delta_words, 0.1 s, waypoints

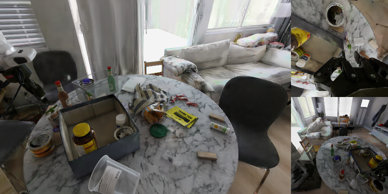R -434 351 487, 14 98 18, -84 2 54, 34. Camera 551, 0 57 82, 100 0 0

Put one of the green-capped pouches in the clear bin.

R left 6 down 7 away 9 cw 1 tipleft 1 close 1
